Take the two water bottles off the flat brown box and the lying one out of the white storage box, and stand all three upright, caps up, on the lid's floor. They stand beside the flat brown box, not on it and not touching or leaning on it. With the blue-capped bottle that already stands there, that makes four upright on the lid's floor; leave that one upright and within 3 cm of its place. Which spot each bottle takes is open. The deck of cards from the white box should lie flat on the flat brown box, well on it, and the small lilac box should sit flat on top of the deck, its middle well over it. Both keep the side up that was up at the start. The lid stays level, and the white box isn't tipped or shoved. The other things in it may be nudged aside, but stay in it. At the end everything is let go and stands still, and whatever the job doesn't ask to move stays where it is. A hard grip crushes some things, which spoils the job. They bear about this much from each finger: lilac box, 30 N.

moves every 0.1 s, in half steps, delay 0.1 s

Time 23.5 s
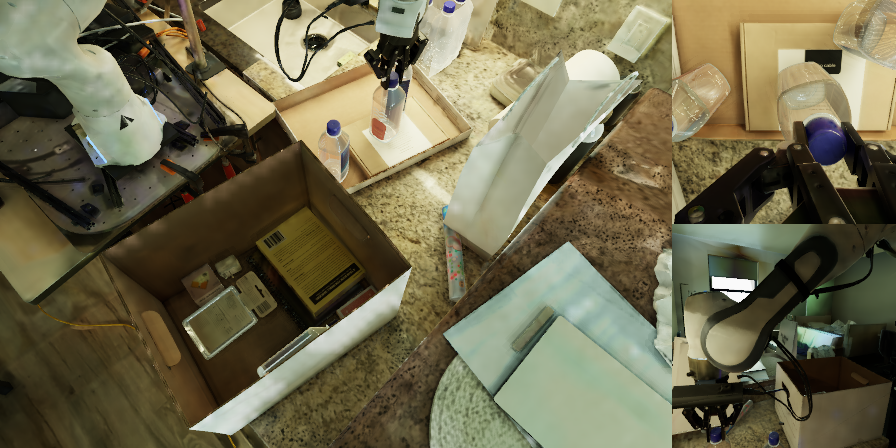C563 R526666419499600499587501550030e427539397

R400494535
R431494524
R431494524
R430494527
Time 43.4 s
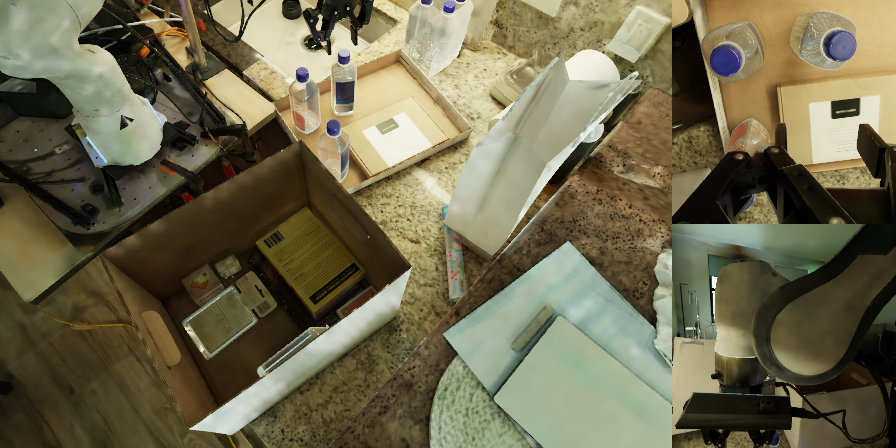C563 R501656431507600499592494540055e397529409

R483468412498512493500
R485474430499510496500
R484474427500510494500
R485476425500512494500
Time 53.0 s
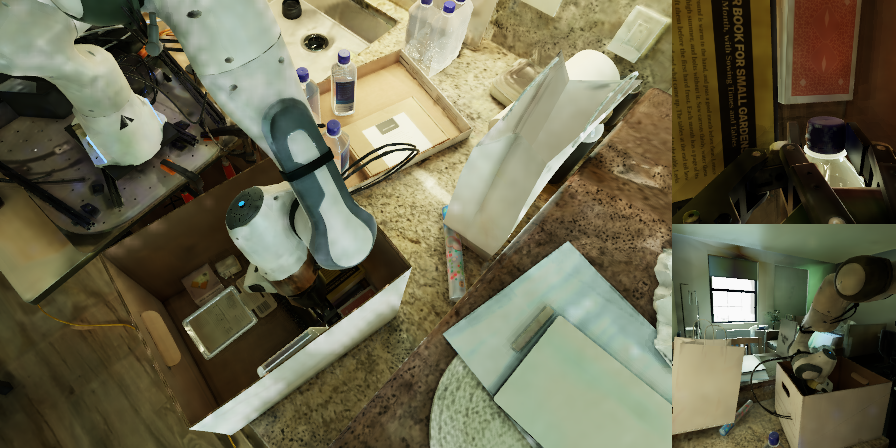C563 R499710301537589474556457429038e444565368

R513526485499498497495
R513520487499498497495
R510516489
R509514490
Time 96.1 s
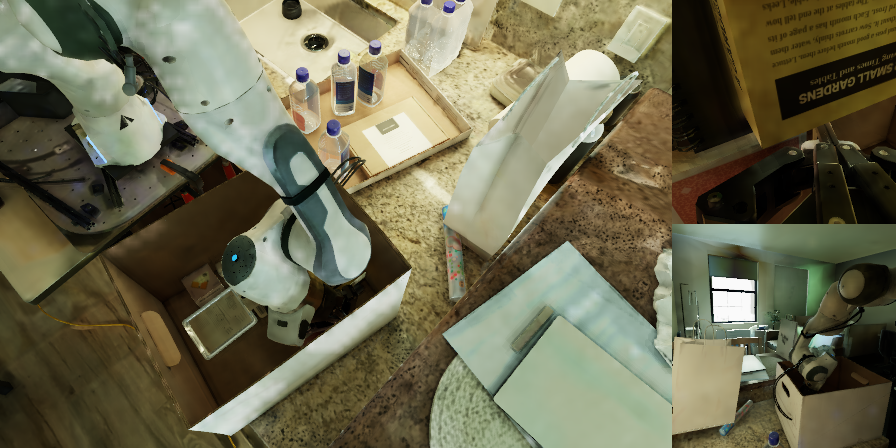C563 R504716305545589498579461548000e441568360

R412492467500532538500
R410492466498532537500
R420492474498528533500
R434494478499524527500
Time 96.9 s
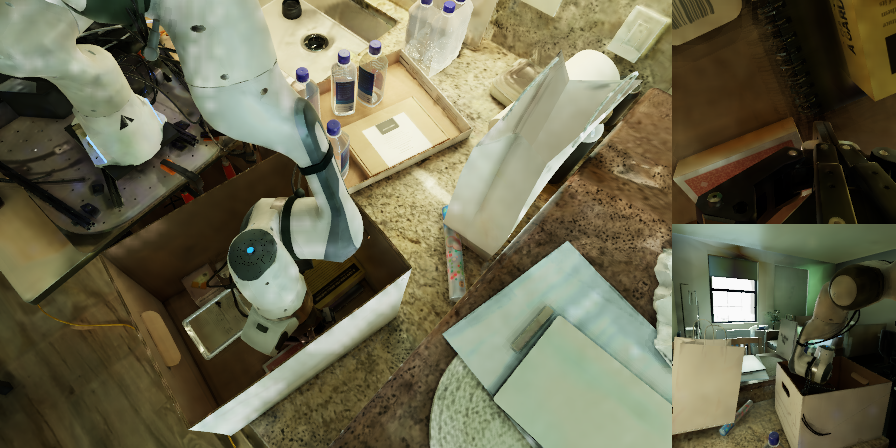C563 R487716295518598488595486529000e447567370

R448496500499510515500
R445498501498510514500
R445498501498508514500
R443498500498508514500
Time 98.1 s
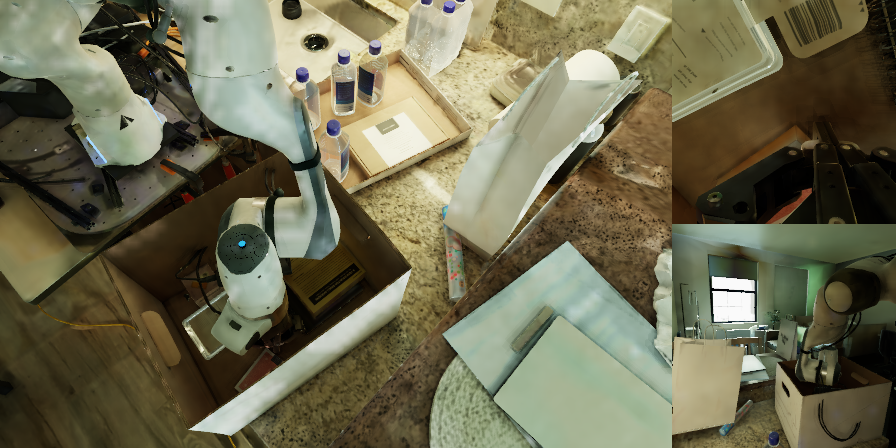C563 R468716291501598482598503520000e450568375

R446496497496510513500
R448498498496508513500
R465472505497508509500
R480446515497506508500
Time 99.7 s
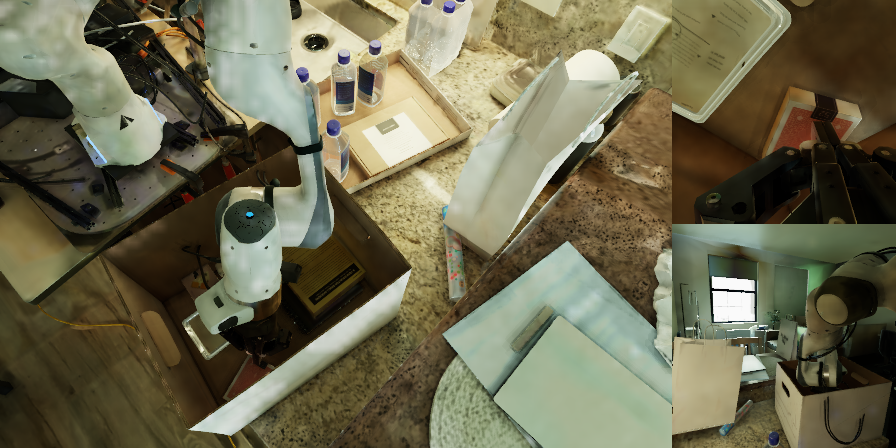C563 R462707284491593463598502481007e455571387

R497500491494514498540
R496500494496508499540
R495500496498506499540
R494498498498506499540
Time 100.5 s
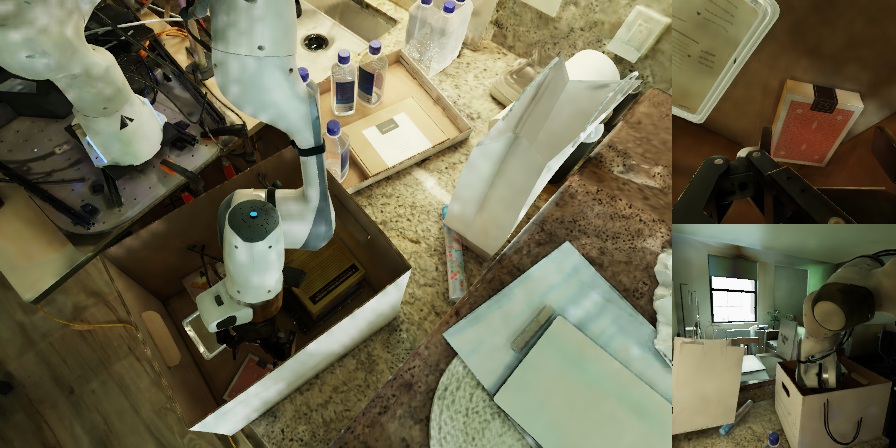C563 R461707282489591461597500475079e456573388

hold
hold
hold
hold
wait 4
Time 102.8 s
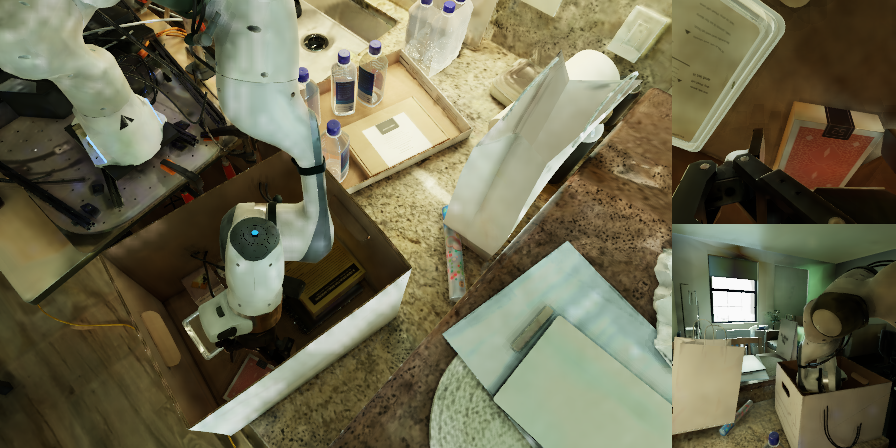C563 R460715281488592464596501473085e457578383

R508520488
R508518490
R508516490
R508514490
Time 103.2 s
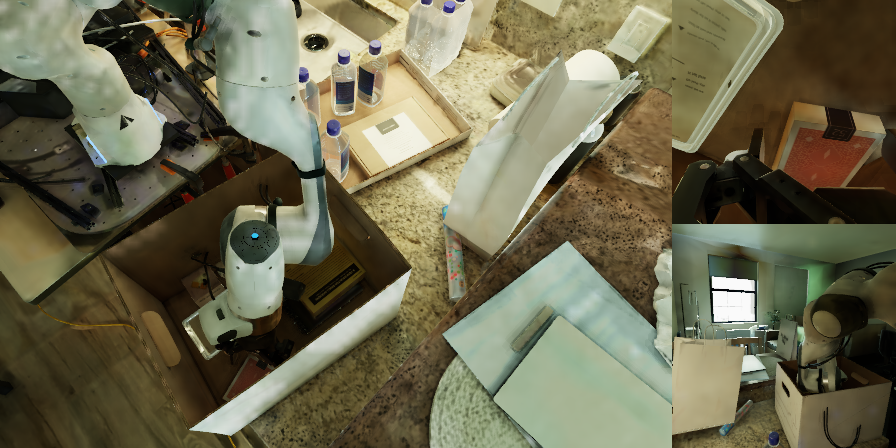C563 R460716280488592464596502473086e457579382

R508510490
R505506491
R504502495
hold
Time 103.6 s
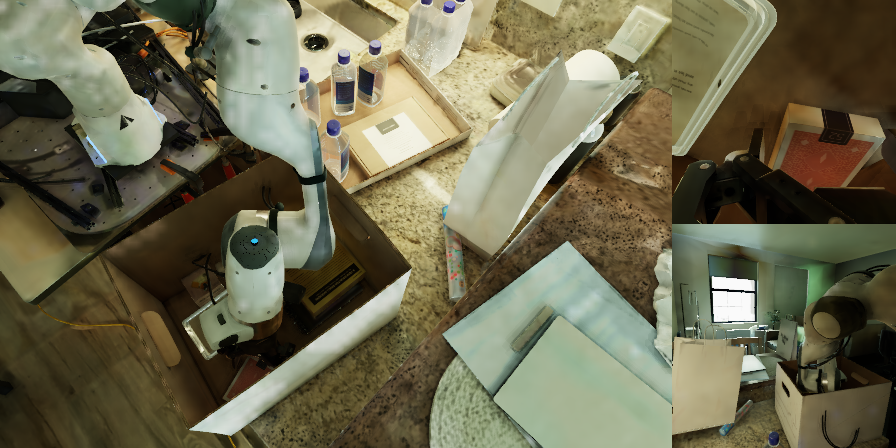C563 R461718279489593464597501474086e457580380

hold
hold
hold
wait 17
R500498500500500500464
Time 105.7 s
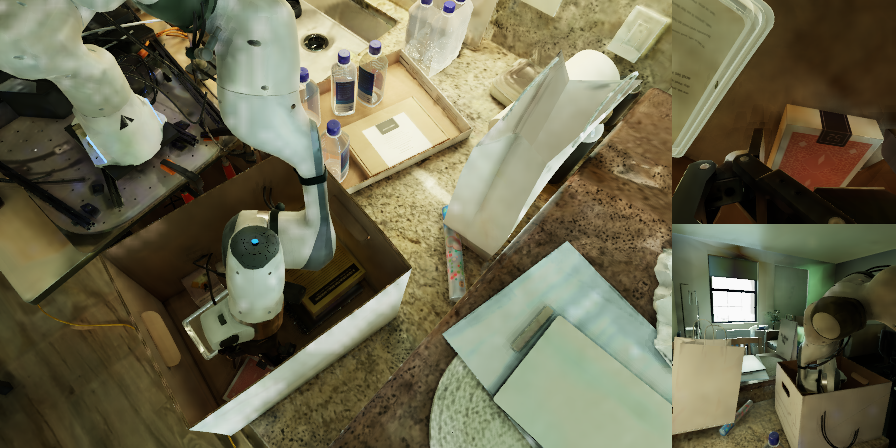C563 R461718279490593464597501474086e457580380

R500498500500500500464
R500500500500500500467
R499500502500500500477
R499500502500500500478
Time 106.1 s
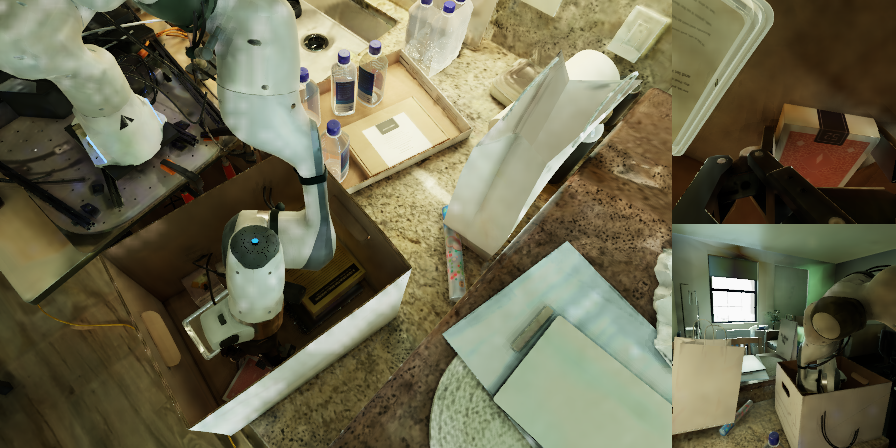C563 R461718279490593464597501474072e457580381

R499500502500500500478
R499500502500500500478
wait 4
R500478513
R501456523
R506424540507500498490
R512400554512498496490
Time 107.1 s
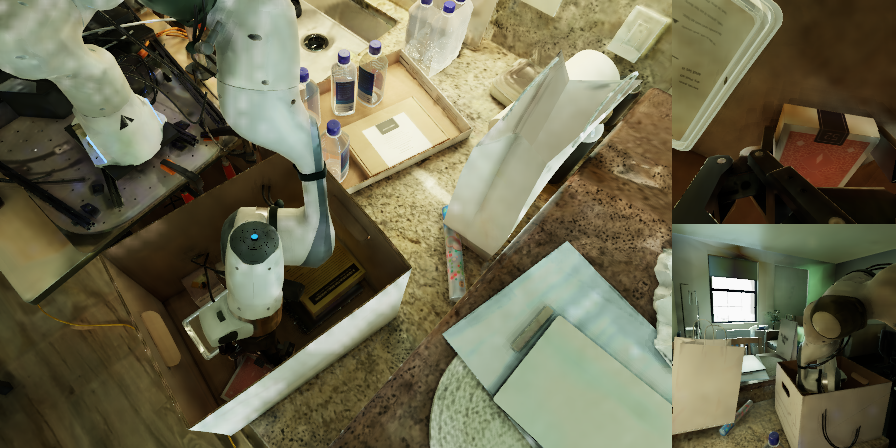C563 R460715280489592463597501475072e457578383

R523380577527494490490
R528368593539490485490
R531360603548488482490
R532356607551488481490
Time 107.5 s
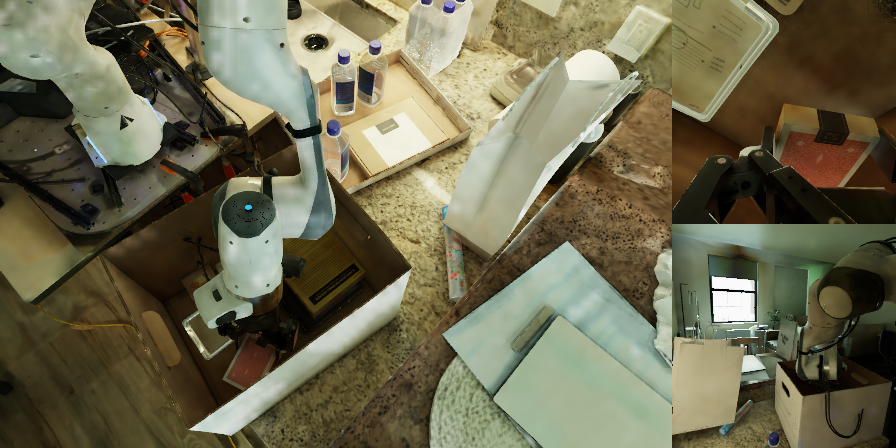C563 R465697289494596472598501480072e449562392

R533356610553488480490
R535356611551488479490
R536358609551486481490
R536356607551486481490
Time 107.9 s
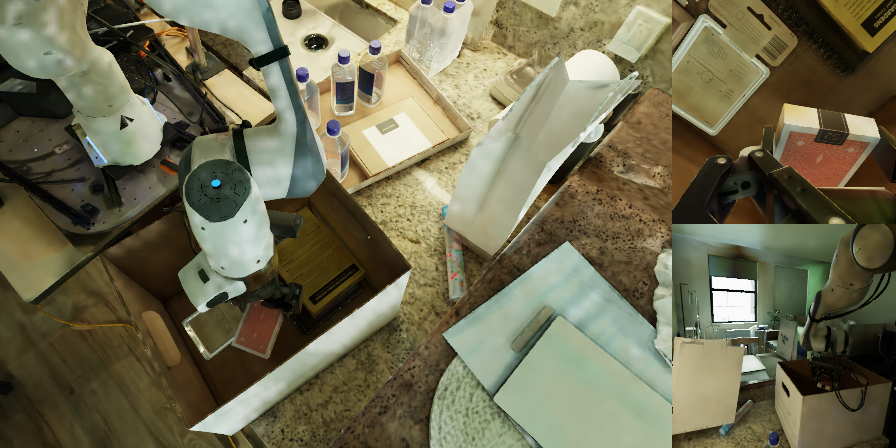C563 R469679301502600493599497486072e434545394

R541360606546488481490
R544360603541490484490
R554364604533496488490
R560368604528498492490
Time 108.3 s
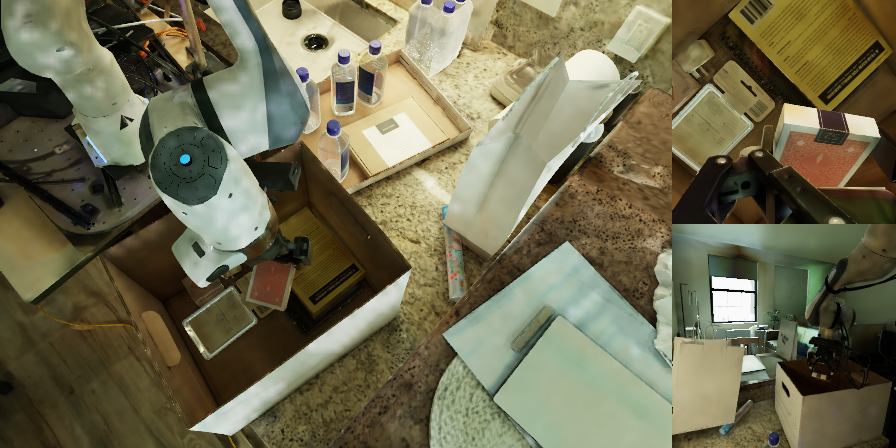C563 R476661317510598515599491492072e414534392

R560388593518502496490
R554404579511506497490
R550420567504508501490
R534438545501508503490
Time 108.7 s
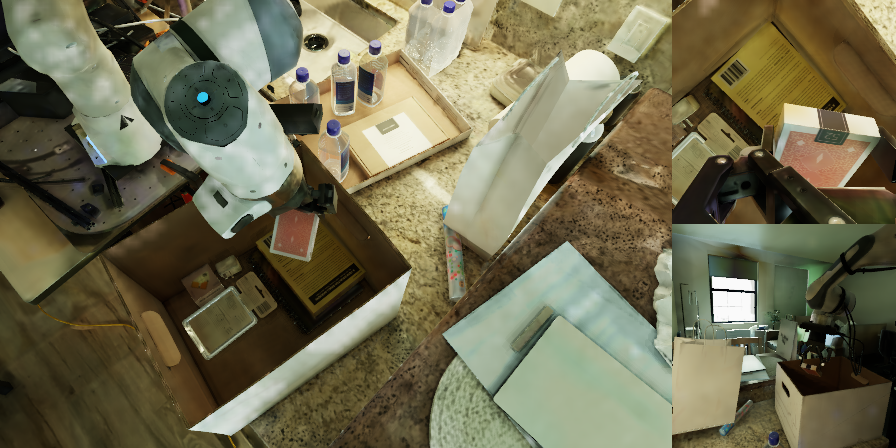C563 R486648332514596524599488492072e396530386

R534450543497510508490
R538456544492512510490
R544456550490514511490
R536462537490512511490
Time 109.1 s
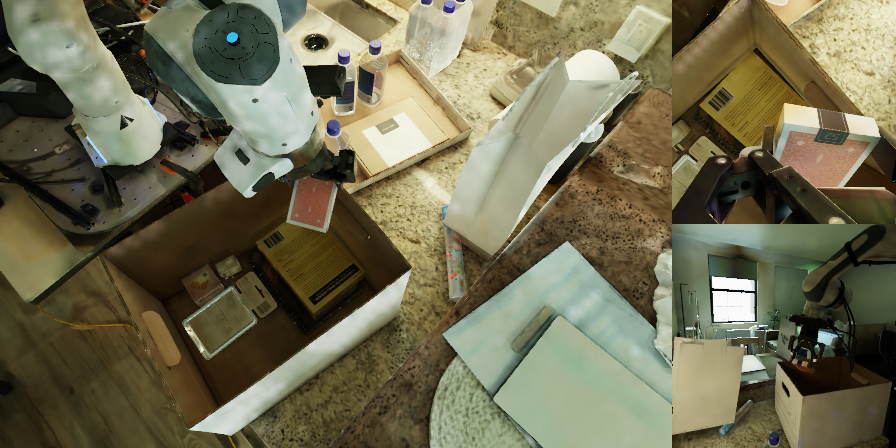C563 R494641344514596523599489488072e391529385

R542464533485514512490
R547468530481516513490
R556468535477518513490
R549474524479516512490
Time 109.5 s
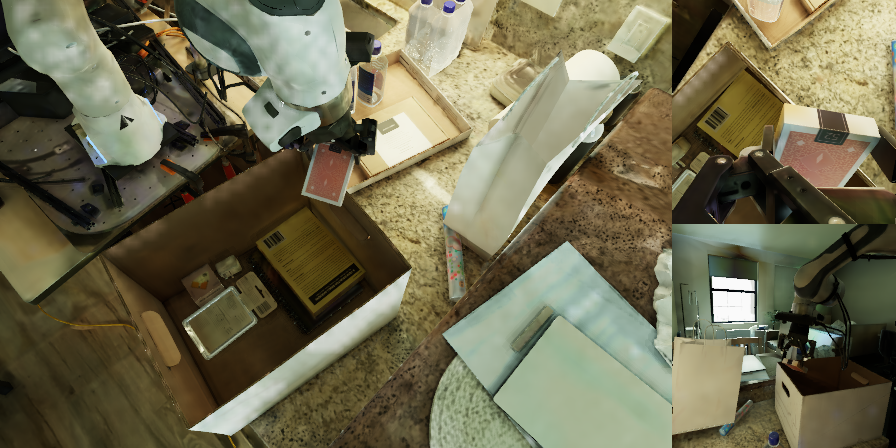C563 R500638353511598517598492483072e392529387

R553482526477518513490
R555492524474520515490
R563496533472520516490
R556498523474516515490
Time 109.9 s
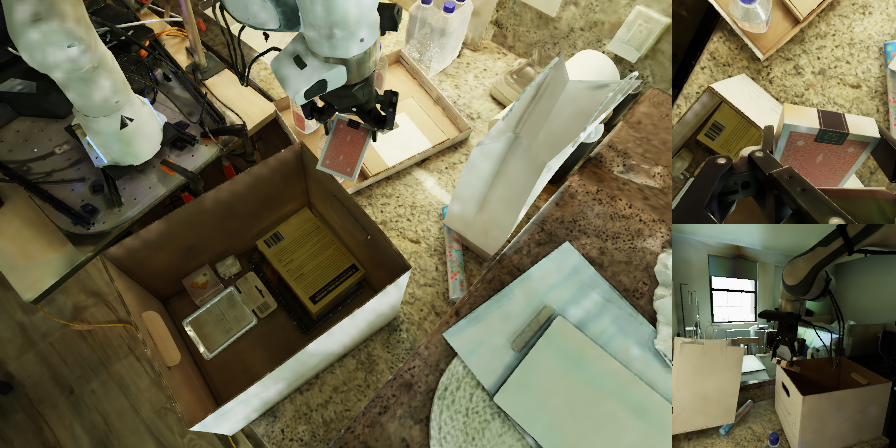C563 R506636361508599511597494478072e395529390

R557506525474516515490
R557512525474518515490
R561518533472520516490
R551514523476516515490
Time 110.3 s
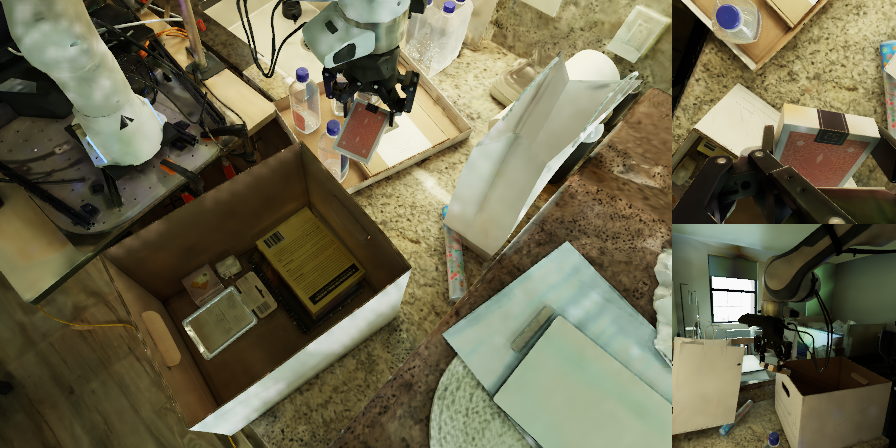C563 R514638371504600501596497472072e403530396

R548522526476516515490
R546528528476516515490
R548534535476518515490
R540528526479514514490
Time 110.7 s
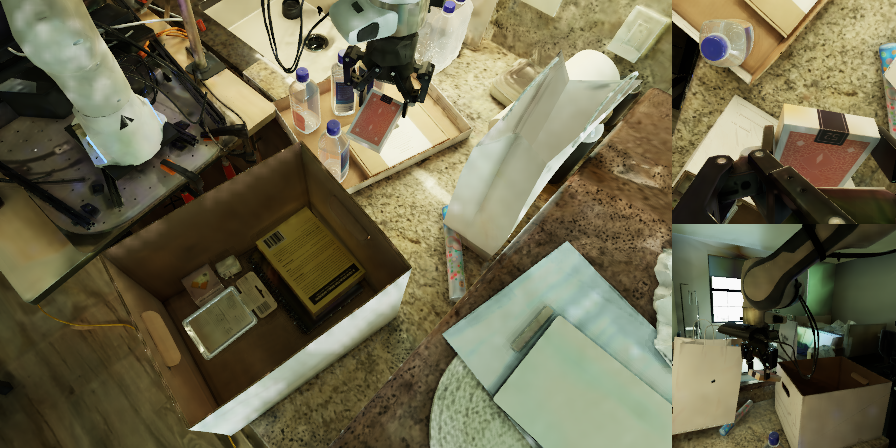C563 R520643379500600495594498467072e410532402

R537536527479514512490
R537542529479514512490
R537550535479514512490
R534540526482512511490
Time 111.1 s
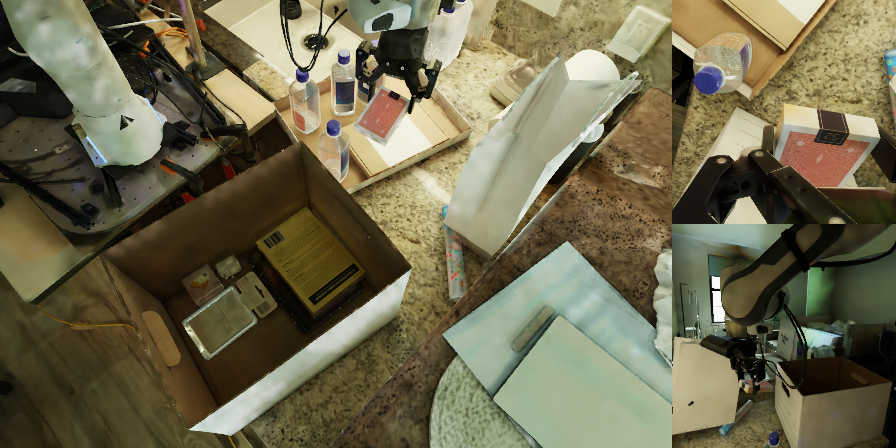C563 R524650388495599488593500462072e419535409

R533548528482512509490
R532554530484512510490
R532562536485512508490
R530552529487510506490
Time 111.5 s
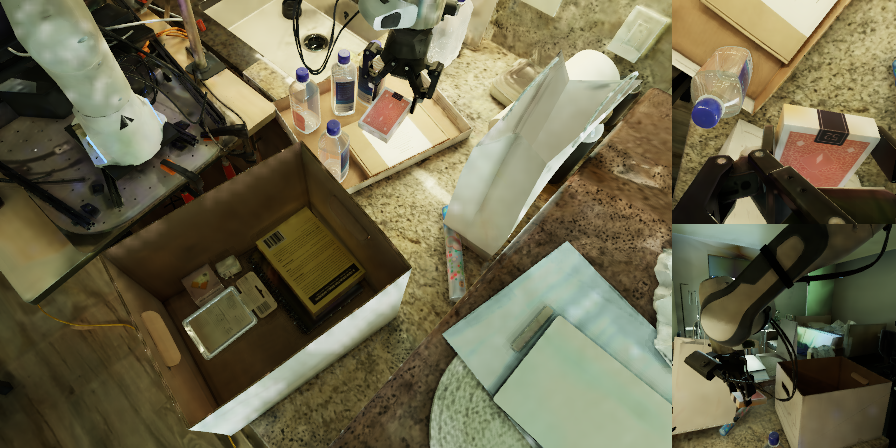C563 R526659394491598483591501459072e425540414

R533556534487510506490
R536560537488512504490
R539568542488512504490
R536556533488510504490
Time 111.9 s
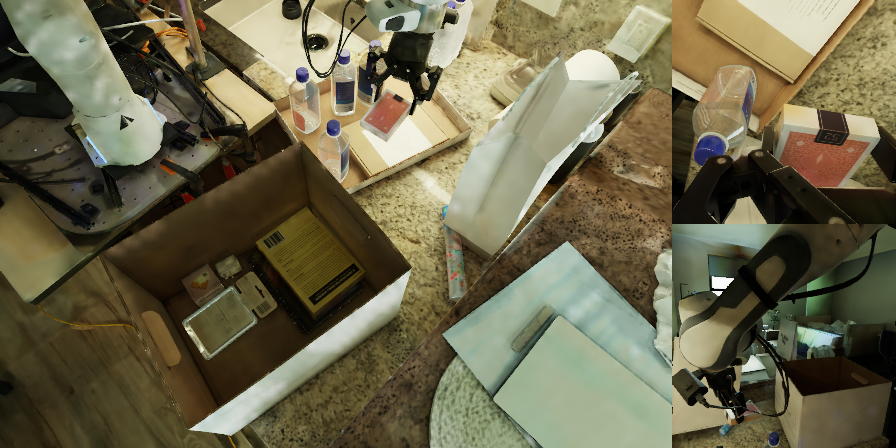C563 R528666400489597480590502457072e430544419

R537560535488510504490
R538564538488512504490
R538570544488512504490
R532558536490510505490
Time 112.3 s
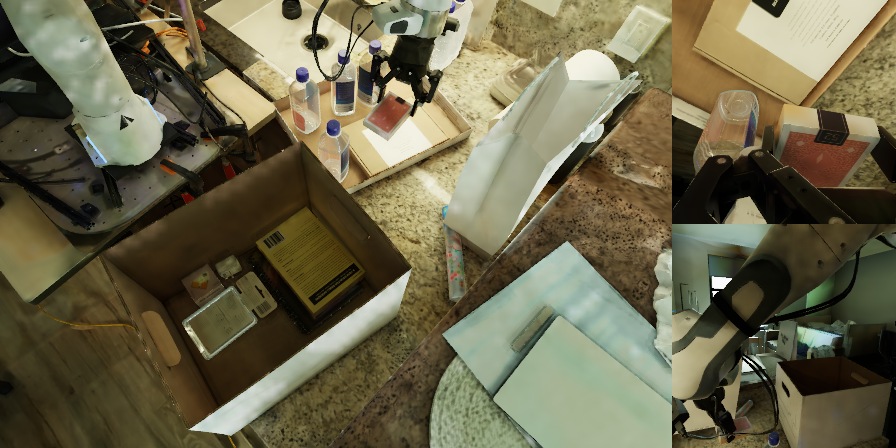C563 R530675408487596477589501454072e436551425

R532562538489510507490
R531564540487512506490
R531570546487512506490
R528558537489510507490
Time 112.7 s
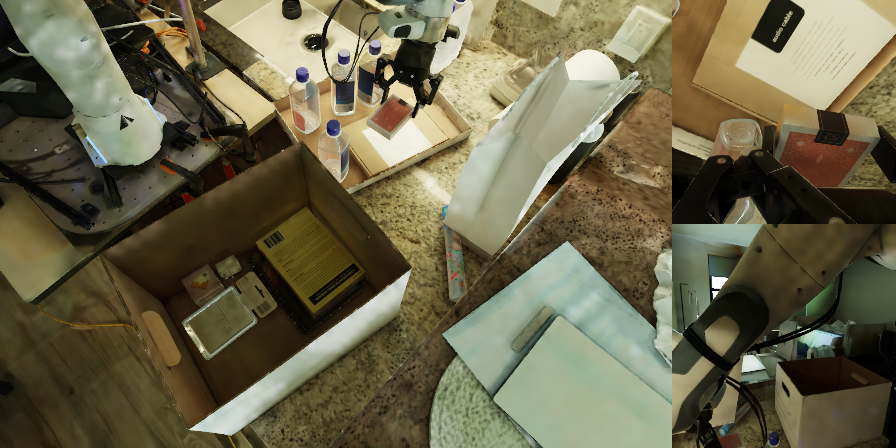C563 R533684415485595474588501452072e441558430

R526566536489510507490
R525572532489510507490
R526574530489510507490
R522576522492510506490
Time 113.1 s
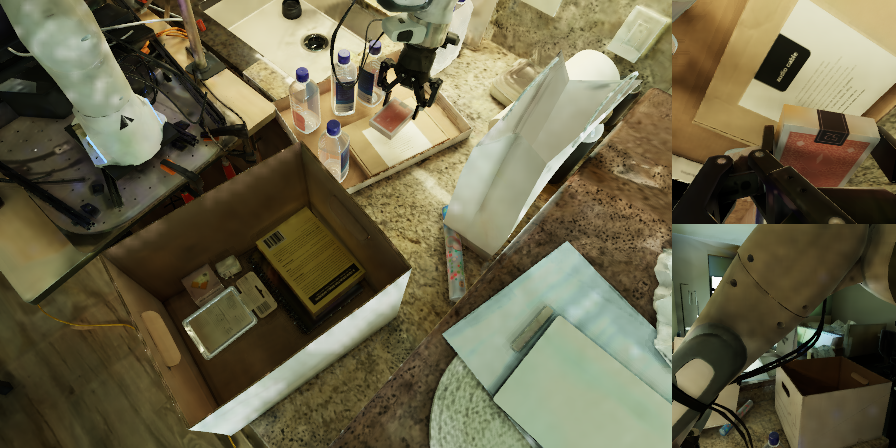C563 R535695422483594471586500450072e446568435

R518570514492508506490
R515560505494508506490
R514548502494506504490
R513532500497506503490
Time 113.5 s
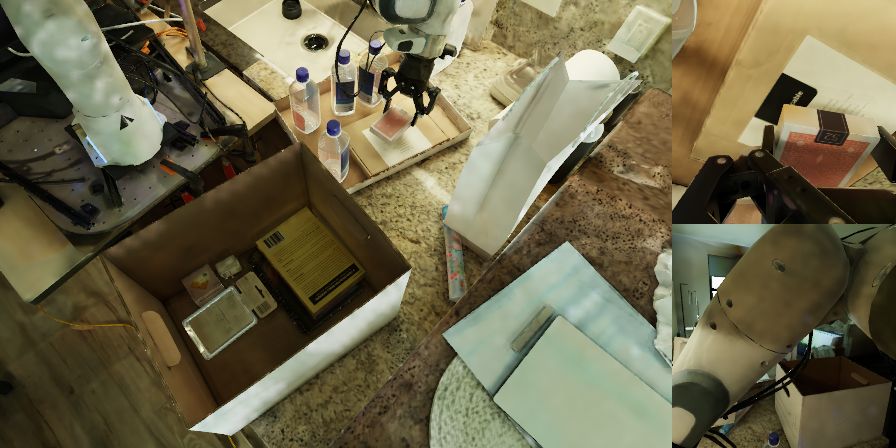C563 R536704424482593469586500449072e449575437

R511526497499506504490
R511524497499506504490
R510524495499506504490
R508526494499506504490
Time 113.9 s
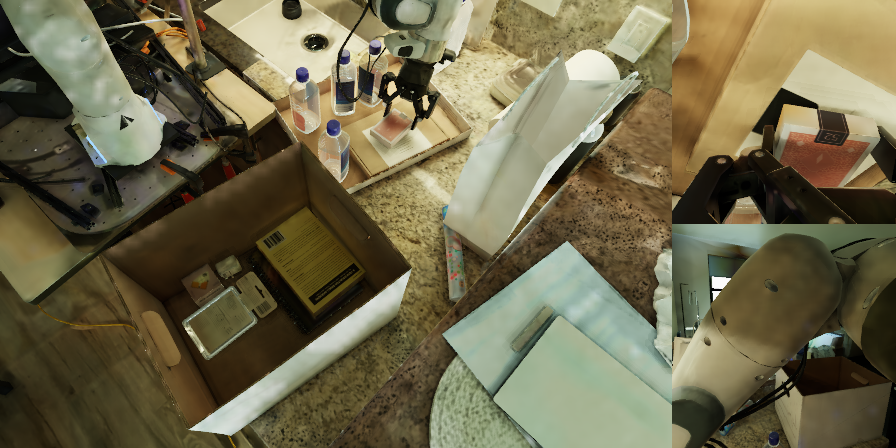C563 R537707425481593469586500449072e450578438

R508528496499506504490
R508528496499506502490
R509524497499506502490
R509518497497506501490
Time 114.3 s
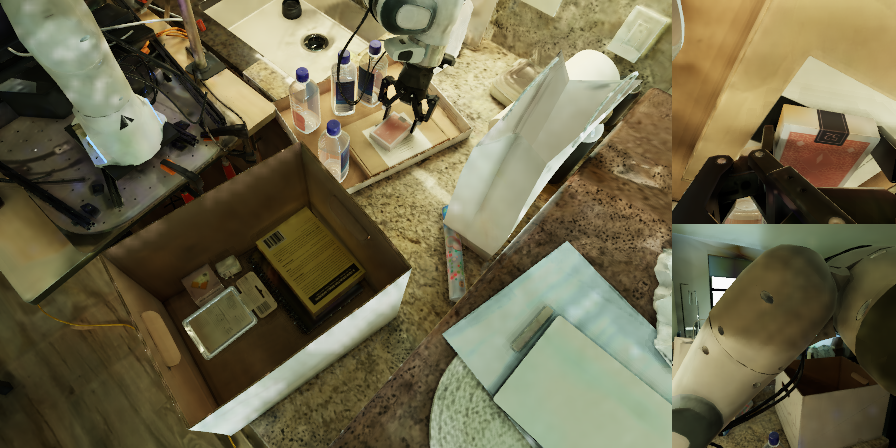C563 R537710424480593469586501448072e451580438

R511514497
R511510497
R509510497
R509510497
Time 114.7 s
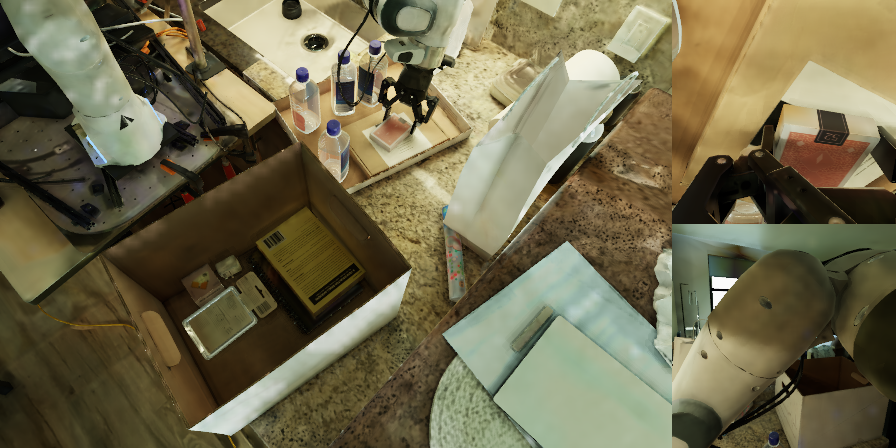C563 R537711425480593468585500448072e452581437

R508508496
R505508497
R503506497
R501506498
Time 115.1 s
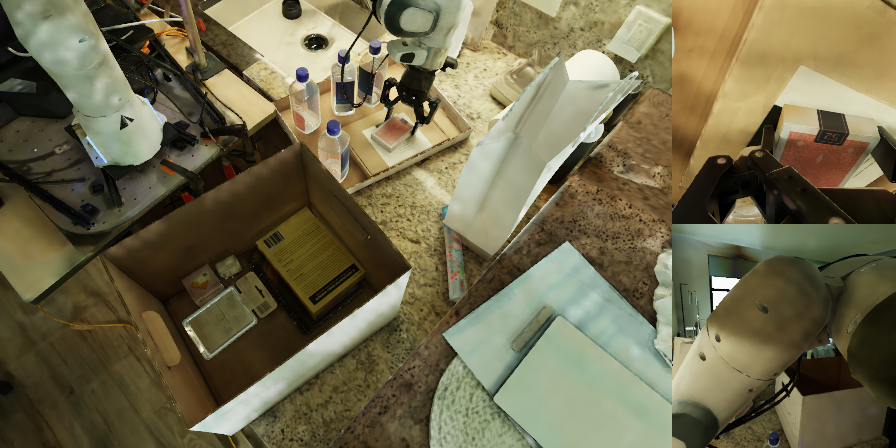C563 R538711424479593469584501446072e452582437

R501506498
R499506497
R499504497
R499504497
R499504497500498500514
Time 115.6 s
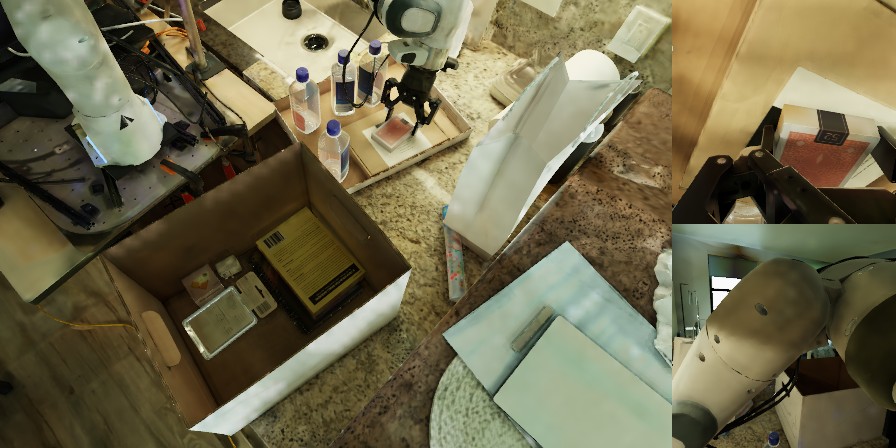C563 R538711424479593469584501446072e453583437

R499504497500498500514
R499504497500498500514
R501502498500498500508
hold
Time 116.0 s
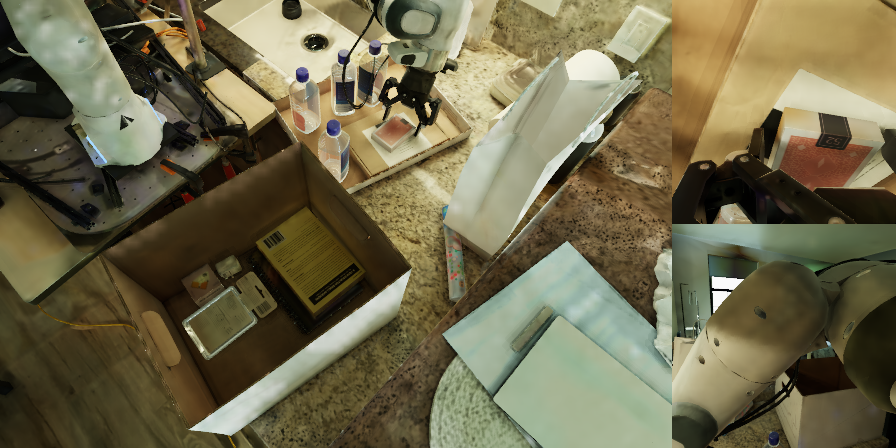C563 R538712424478592469584501446085e453583437

R502494501
R502492501
R500494500
R498494499
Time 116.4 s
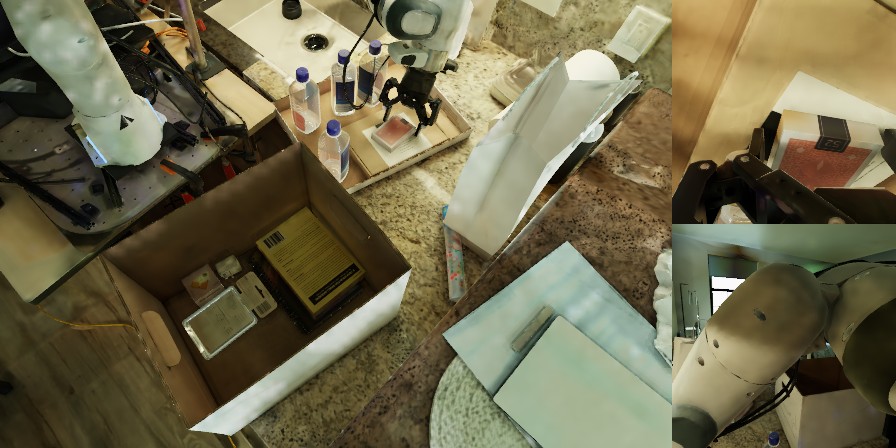C563 R538712424479592468584501446085e453583437

R498494499
R498496499
R496466499
R496436499
R483400475501504498500
R464376450500508500500
R440368419501512503500
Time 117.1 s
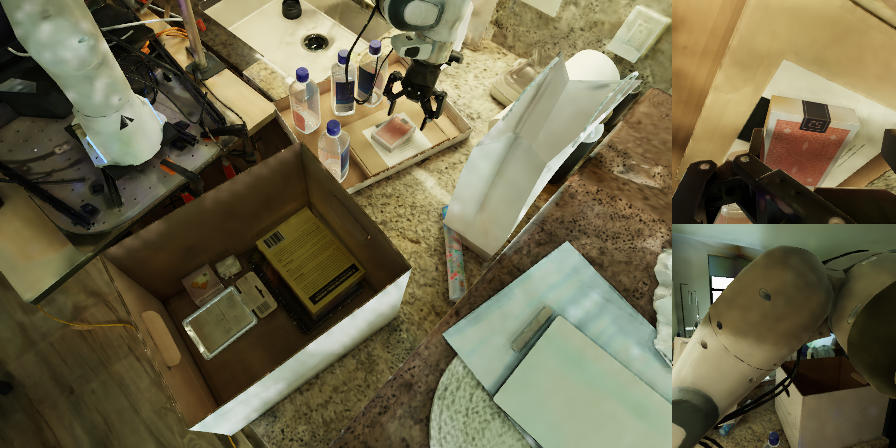C563 R541705423481593468584499446085e452579435

R422370403501516503500
R412378395503516503500
R408384396503516503500
R409386400504516501500
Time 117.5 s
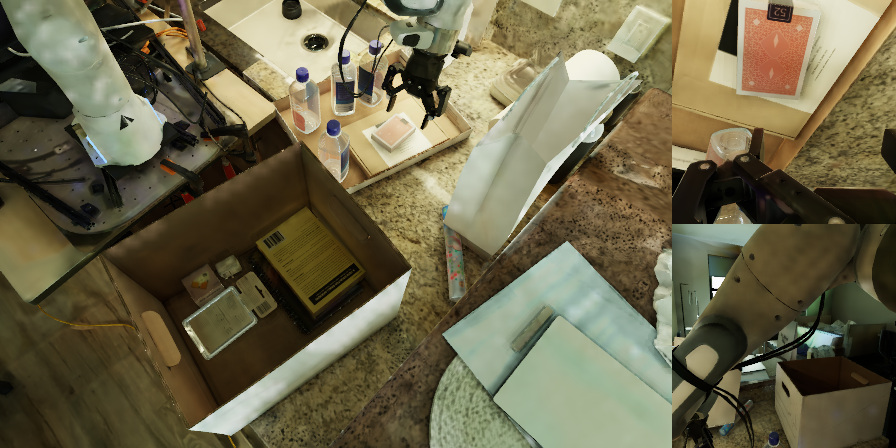C563 R535684406481593470579497439085e444562429

R409388405504516501500
R409390405504518501500
R409392407506518502500
R406394408508522501500
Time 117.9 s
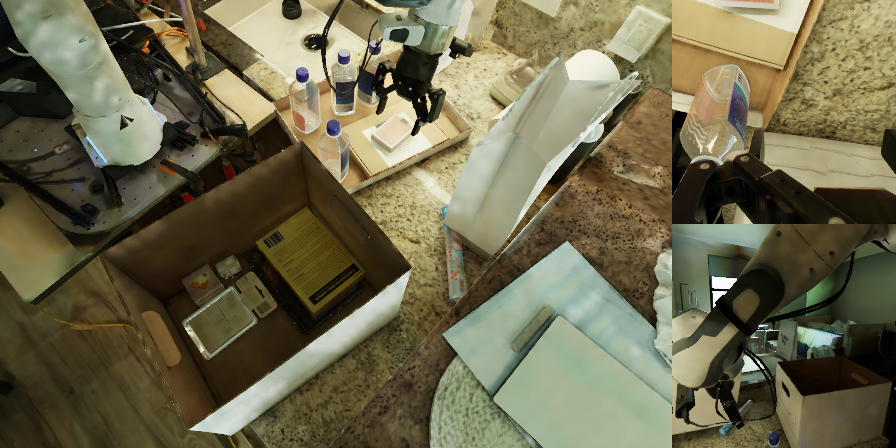C563 R526668389480594471574495433085e435549421

R406396408512524502500
R400402408516530503500
R398406407520534504500
R402424419522536505494
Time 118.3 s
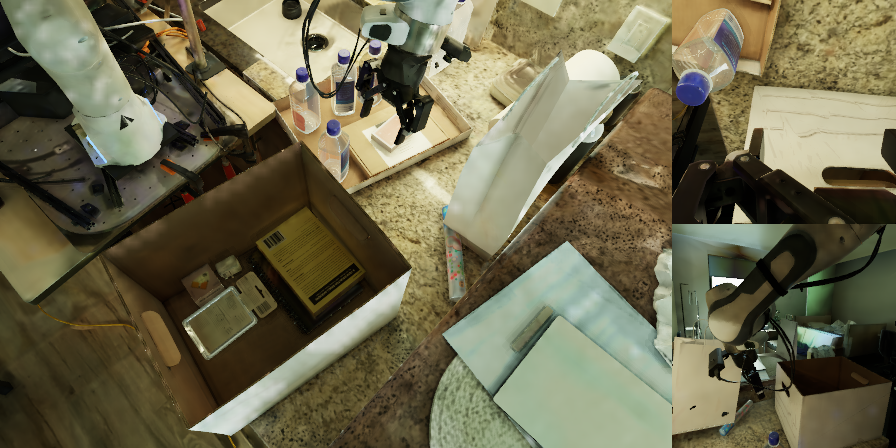C563 R517655375477595477566498425085e426540413

R408440434523534506494
R419456450523532506495
R421472459525536506495
R421484464527540507495
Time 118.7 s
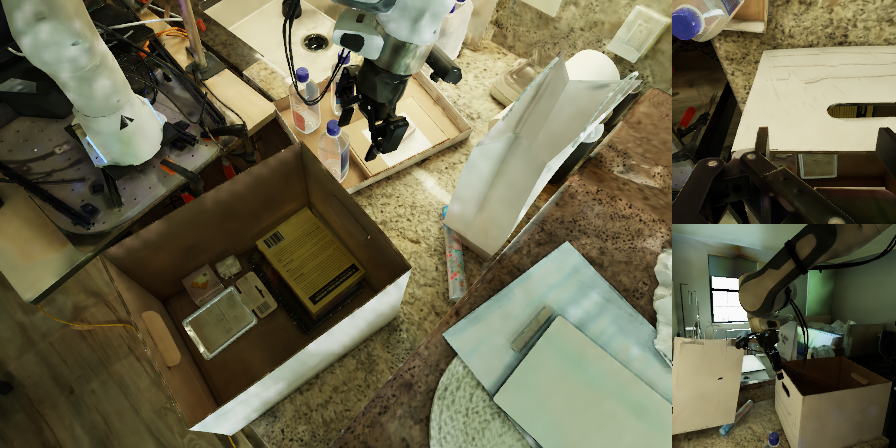C563 R505645361473596490552505415079e418535403

R435492474523534506500
R435504472519536506500
R433514474517538506500
R438516477515538505500
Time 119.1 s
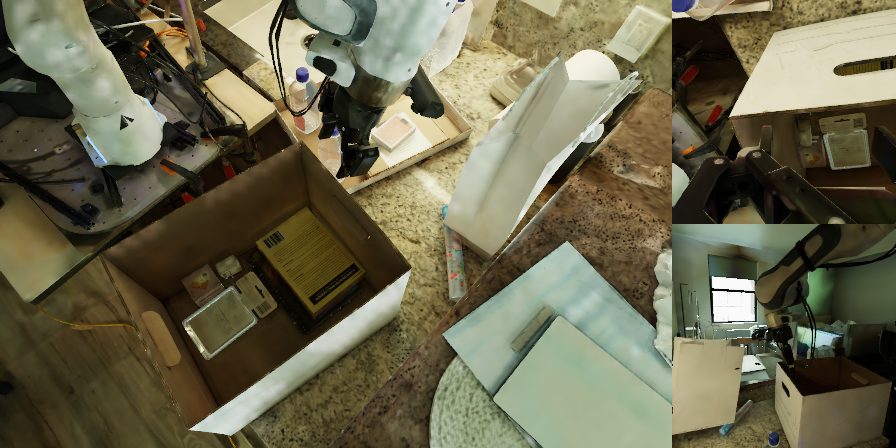C563 R495645352470595503535514407074e415534399

R435526474513540506500
R435532474511542506500
R437536475511542506500
R439546474506544506500
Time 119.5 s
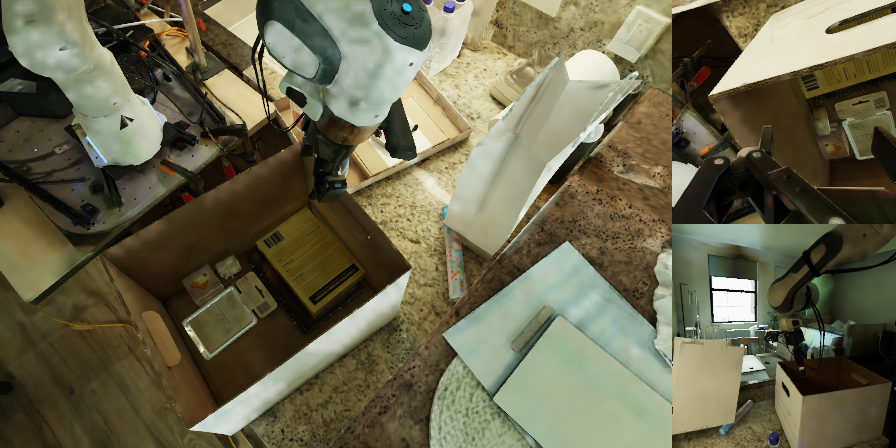C563 R486649347469594511521518404074e415534396

R443554469503544505500
R447564464500544506500
R466552474499534504500
R469556473497532503500
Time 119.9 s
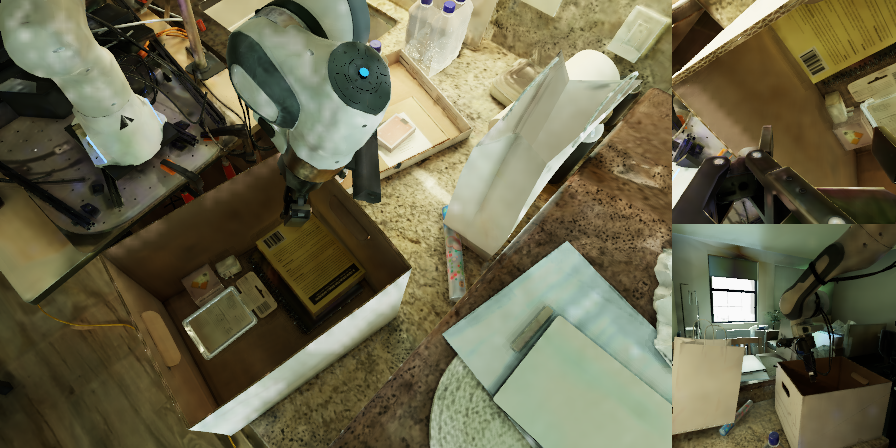C563 R476655341468593518503520402074e415534394

R468560470494534504500
R459568463494538506500
R466558468494532504500
R463560465494534504500
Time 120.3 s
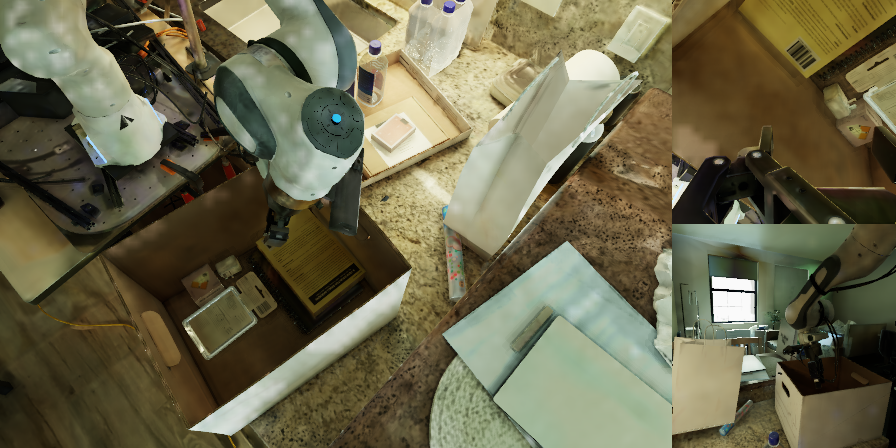C563 R470663337468593521489518402074e419536394

R464562463494536504500
R457568458494540506500
R466558463494532504500
R464560463492532506500
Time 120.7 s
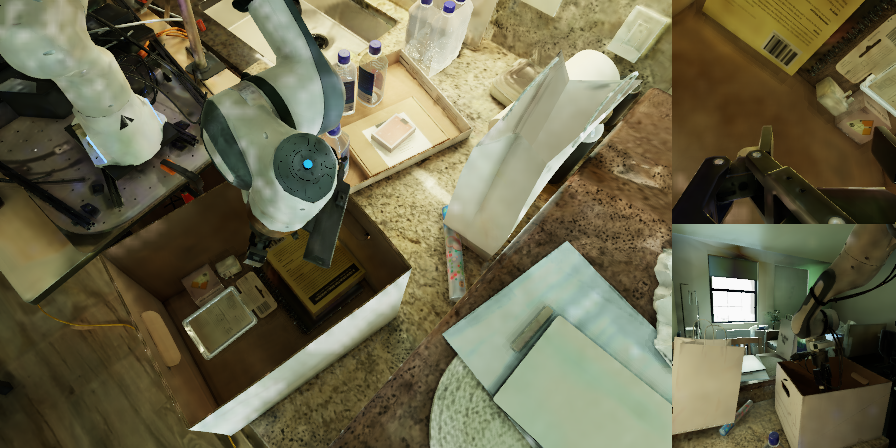C563 R463672332469592524475516405074e424539393

R464564461492534506500
R459570457492538506500
R466560463492532506500
R464562461492532506500
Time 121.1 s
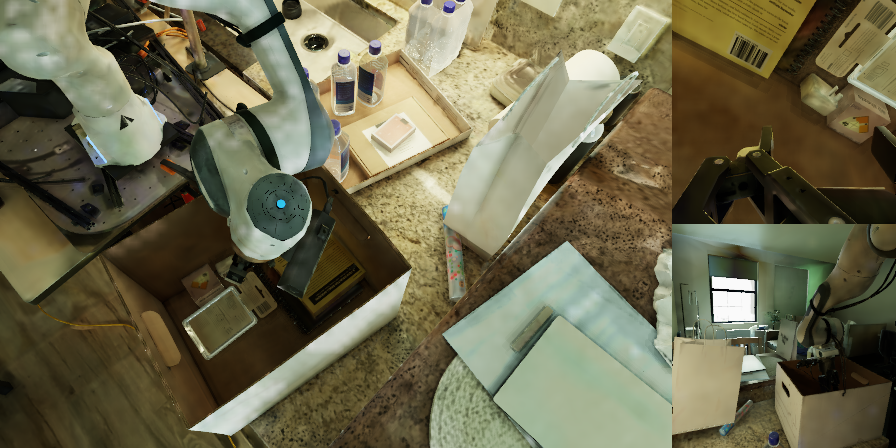C563 R457680327470592525461512409074e430543391

R464566461492534506500
R459572457492538506500
R468560462492532506500
R467560460492532506500
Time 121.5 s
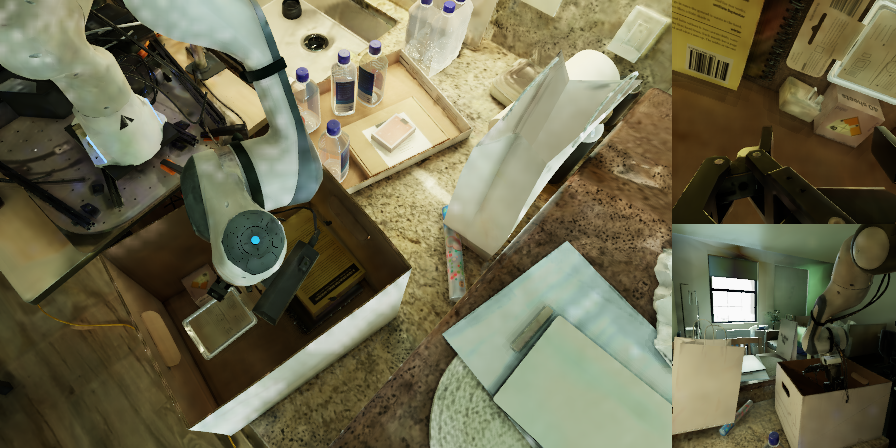C563 R450688322471592527449509415074e436548388

R473558462492532506500
R475556460492530506500
R480550460492528504500
R485544463492524504500
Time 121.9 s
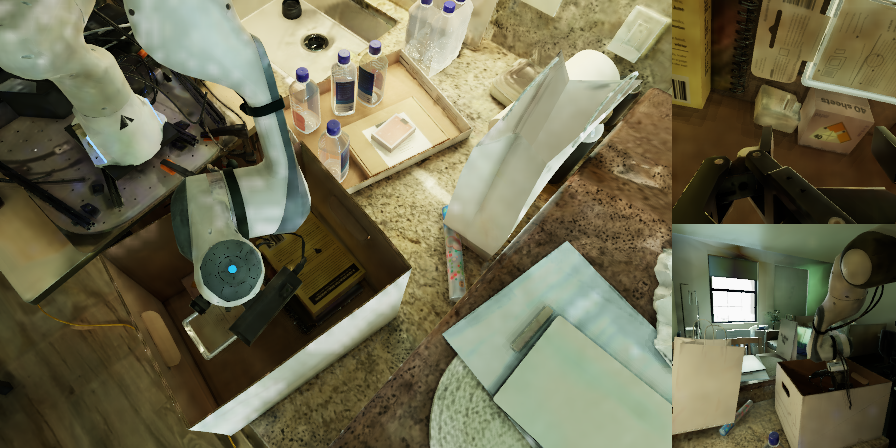C563 R443696318471591529438505422074e440553384

R490538465493522502500e536546487
R495532471495518503500e534542492
R499526472495516503500
R499522472495512503500
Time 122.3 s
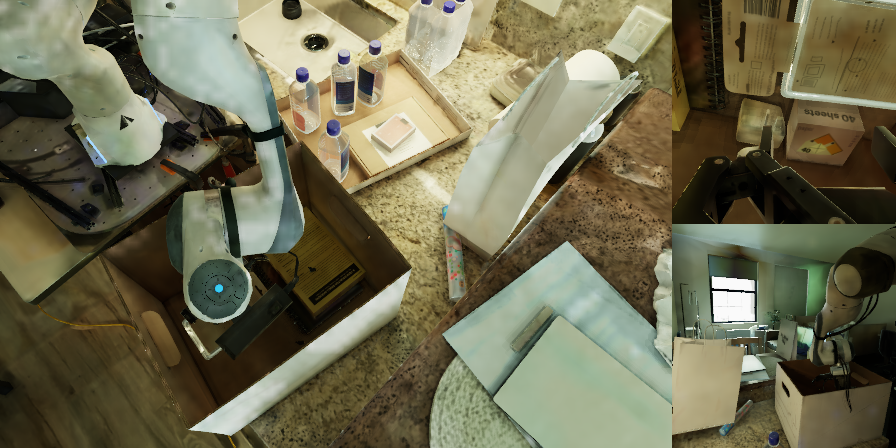C563 R440701316472591530432503427074e444557381

R498518474495512503500
R498518474496514501500
R497518476496514501500
R501514477496512501500
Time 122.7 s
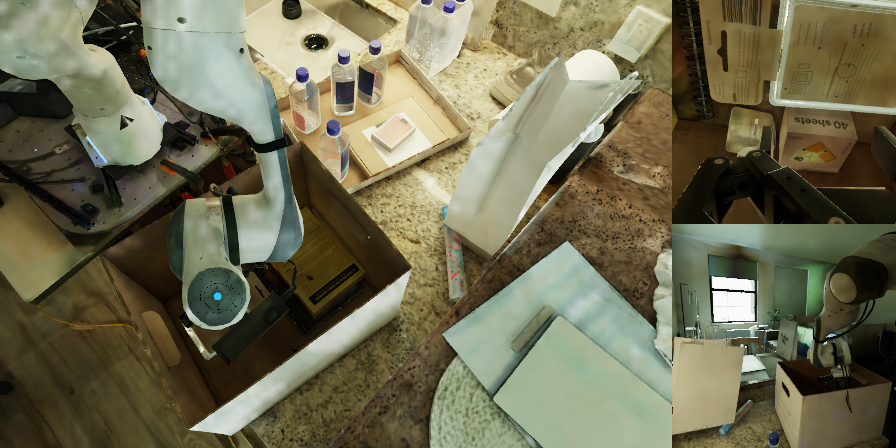C563 R438703314472591530430501429074e446560380

R504510480496510499500
R509508484496508499500
R511506487496508499500
R513506487496508499500
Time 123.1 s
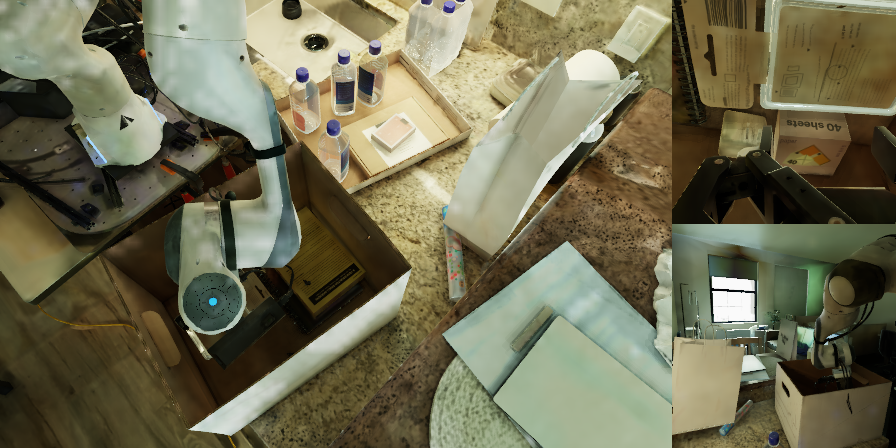C563 R437704313472591530429501430074e446561379

R513506487496508499500
R508504488496506499500
R503504491
R500502494
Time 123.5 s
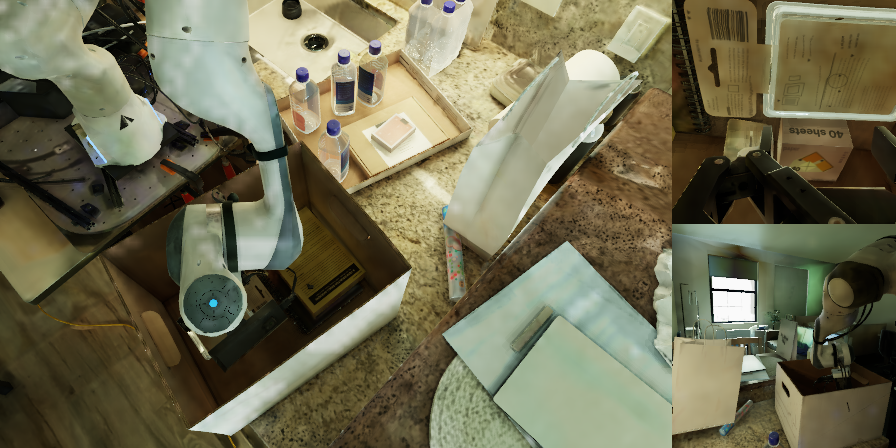C563 R439705312473592529427501432074e447562379

R499500496
hold
hold
hold
